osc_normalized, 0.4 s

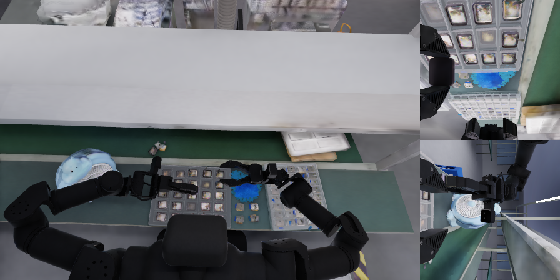R 343 -89 201, 0 100 0, 100 0 0, 55. L 276 35 156, -2 -80 -60, -3 -60 80, 45. Camera 68 -34 1157, 41 0 -91, 3 -100 1

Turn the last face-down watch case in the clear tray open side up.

[-0.032, 0.121, 0.064, 0.209, 0.000, 0.003, -0.03, 0.170, -0.066, 0.171, -0.447, 0.008, 0.011, 0.30]
